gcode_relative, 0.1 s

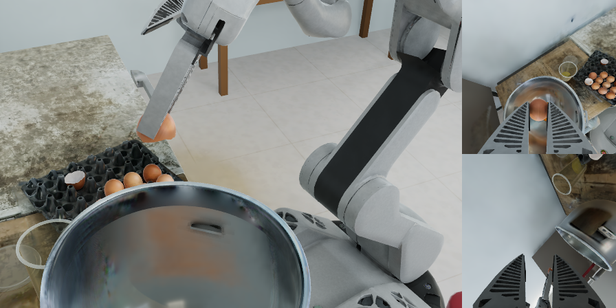R 527 27 411, 86 49 -10, -42 61 -67, 55. L 675 294 474, 46 -15 -88, -66 -72 -21, 34. Base. Camera 887 755 805, -44 -66 -61, -83 55 0

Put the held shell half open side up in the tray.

T1 G91 G1 X-1.4 Y1.2 Z-1.2 A0.2 B0.4 C0.4 S56.0
T2 G91 G1 X0.0 Y0.0 Z0.0 A0.0 B0.0 C0.0 S31.7
